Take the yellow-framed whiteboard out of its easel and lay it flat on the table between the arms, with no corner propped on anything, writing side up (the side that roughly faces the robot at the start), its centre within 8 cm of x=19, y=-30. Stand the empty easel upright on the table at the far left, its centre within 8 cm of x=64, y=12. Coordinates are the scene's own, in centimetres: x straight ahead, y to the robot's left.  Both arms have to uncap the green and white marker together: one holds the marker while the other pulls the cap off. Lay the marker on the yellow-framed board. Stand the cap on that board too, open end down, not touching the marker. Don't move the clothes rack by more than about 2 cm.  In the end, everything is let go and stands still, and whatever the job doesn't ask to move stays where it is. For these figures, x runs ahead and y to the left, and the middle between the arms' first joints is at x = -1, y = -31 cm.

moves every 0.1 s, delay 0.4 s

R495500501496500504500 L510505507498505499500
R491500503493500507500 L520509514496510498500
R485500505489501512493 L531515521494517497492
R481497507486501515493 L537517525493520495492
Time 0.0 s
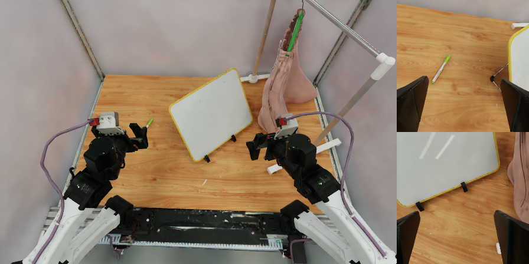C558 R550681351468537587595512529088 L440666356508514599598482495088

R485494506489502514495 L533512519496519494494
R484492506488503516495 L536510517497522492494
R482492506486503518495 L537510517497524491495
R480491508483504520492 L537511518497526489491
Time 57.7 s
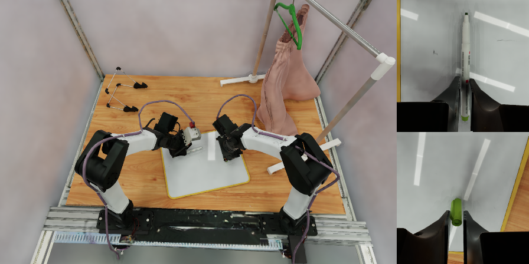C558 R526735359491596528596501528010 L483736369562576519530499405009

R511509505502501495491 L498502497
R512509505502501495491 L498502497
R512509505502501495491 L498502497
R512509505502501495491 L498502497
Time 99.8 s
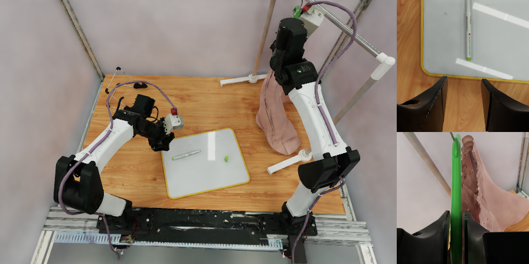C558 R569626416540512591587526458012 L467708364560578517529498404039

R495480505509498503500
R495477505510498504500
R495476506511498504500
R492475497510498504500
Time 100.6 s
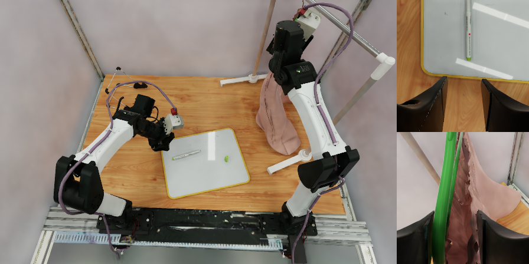C558 R570631415542518589587521455043 L467708364560578517529498404039

R487475452507501502500
R487485452504501500500
R485496454501501498500
R489502467
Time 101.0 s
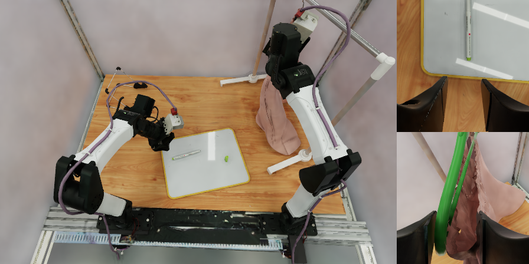C558 R564628407539516591588523458043 L467708364560578517529498404039

R488511471498501495500
R487516472497500493500
R483520470496499491500
R479516468497498491500
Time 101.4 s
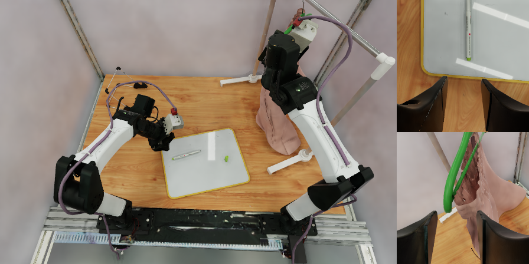C558 R558625396537513592589523461043 L467708364560578517529498404039

R482512469498498491500
R487512472498500491500
R491510476498500492500
R498504484499501495500
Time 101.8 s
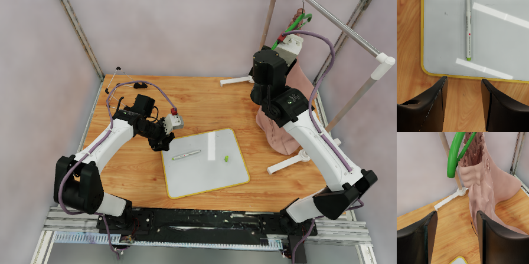C558 R550633389535517592592514462043 L467708364560578517529498404039

R500504486499501495500
R502504487499501495500
R499505485499501495500
R498505486499500495500
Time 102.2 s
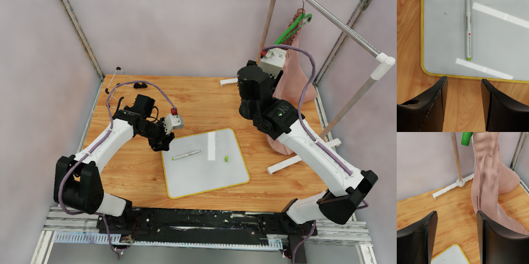C558 R544638382533517593593507465043 L467708364560578517529498404039

R500504487499500495500
R501504488498501495500
R502503489499501496500
R501503489499501496500
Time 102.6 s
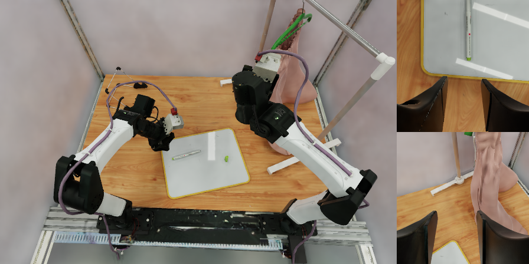C558 R542640380533517593594504466043 L467708364560578517529498404039

R502502491499501497500
R503502492
R504501494
R504500495
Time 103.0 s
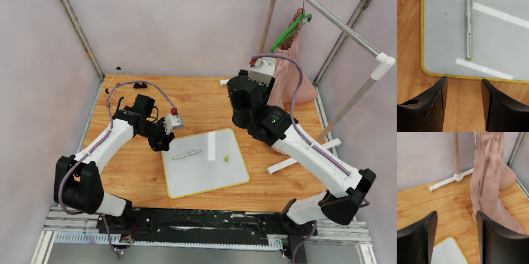C558 R540641378533517593594500466043 L467708364560578517529498404039

R504499495
R503499495
R503499496
R503499497
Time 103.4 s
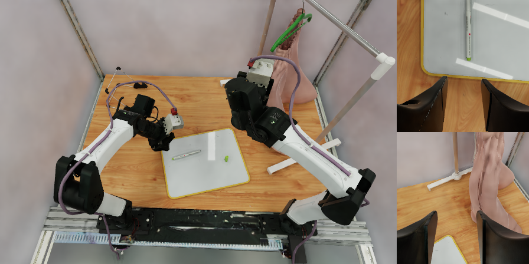C558 R541642377534518592594498466043 L467708364560578517529498404039

R503499498
R502499499
hold
hold
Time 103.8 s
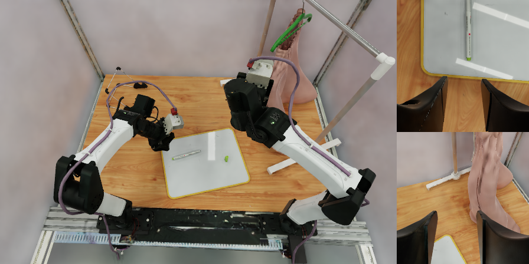C558 R541642376535517592594498465043 L467708364560578517529498404039

hold
R503496509500503500500
R507491517501506499500
R511484528501510499495
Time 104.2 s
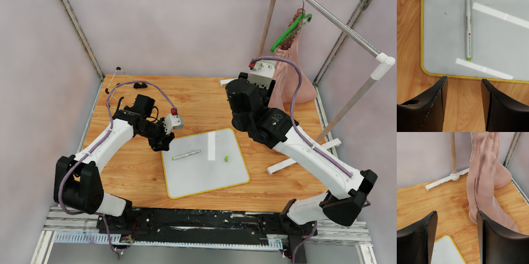C558 R541641376535517592594498465043 L467708364560578517529498404039

R514477537502514499495
R516474541502515499492
R517476539502515498495
R515483528500511497500
R514486524500510496500
R512487520499509496500
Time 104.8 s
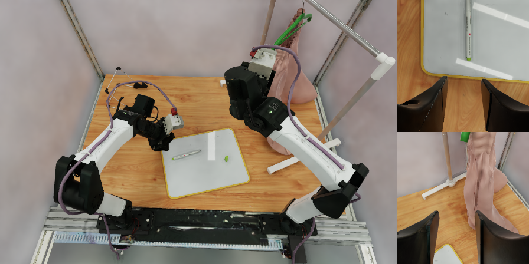C558 R545635387547515587588501453036 L467708364560578517529498404039

R512486520499509496500
R511489519499508496500
R510494515498507496494
R509496512497506496494
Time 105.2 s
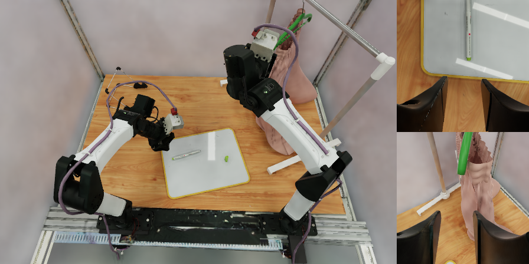C558 R548630395555513582583502444035 L467708364560578517529498404039

R508495511498505497500
R508496511498504497500
R508498510498504497500
R507498510498504497500
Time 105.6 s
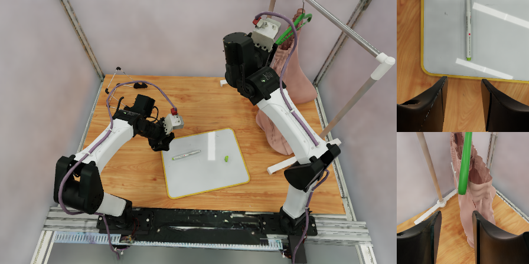C558 R550627399561512579579502439029 L467708364560578517529498404039

R506498509498504497500
R505500507497503497500
R505502505497502497500
R504503503497501497500
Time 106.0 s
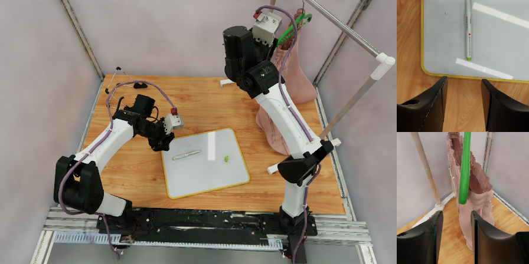C558 R551625401563511576577502436029 L467708364560578517529498404039

R504503503498501498500
R504503503
R504502503
R504502503
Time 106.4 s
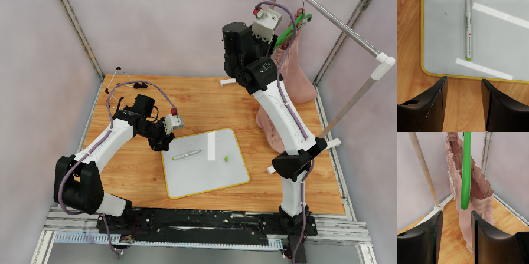C558 R551625402564511576576501435029 L467708364560578517529498404039

R502502502
R500502502
R498502502
R498502502
R498502501
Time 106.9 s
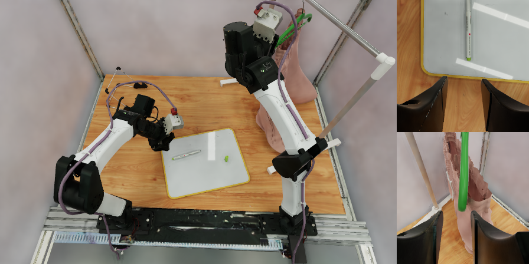C558 R553625402565511575575500434029 L467708364560578517529498404039

R499501501
hold
hold
R504499502
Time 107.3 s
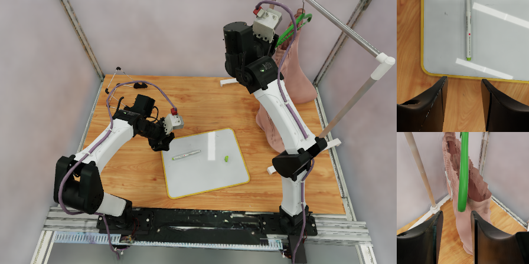C558 R553626403565512575575498434029 L467708364560578517529498404039

R509499505
R514499510500501501500
R518495512
R518491514503500503500
R515494517502498502500
R512495518502496502500
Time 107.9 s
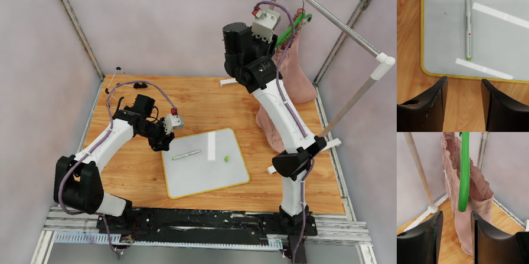C558 R556627405567512573574496433029 L467708364560578517529498404039

R510496519502495502500
R508496514503493502500
R507497510502491502500
R505496504502488502495
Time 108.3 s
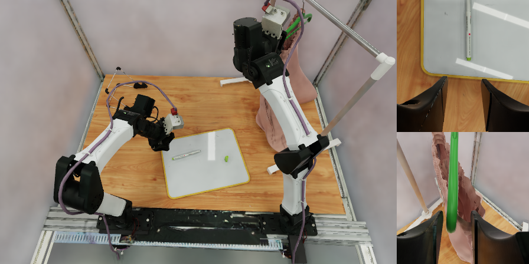C558 R562626408569512571572496431029 L467708364560578517529498404039

R507483496506487504495
R508475491508486505500
R508472489509486505500
R506474491509486505500
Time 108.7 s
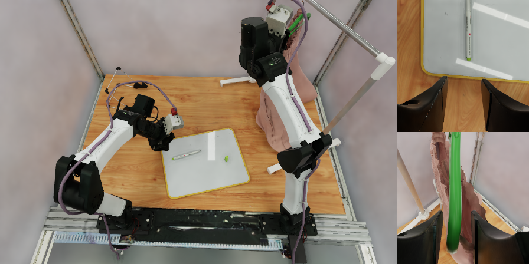C558 R565632412566515574575490435026 L467708364560578517529498404039

R504480494507486504500
R501484497506486503500
R501486498506486503500
R500486497506487503500
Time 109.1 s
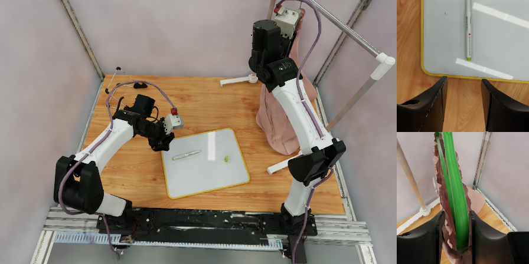C558 R569630409559515579581493441025 L467708364560578517529498404039

R500484496506488503500
R500481496507490503500
R499481496507490503500
R500483496506491503500
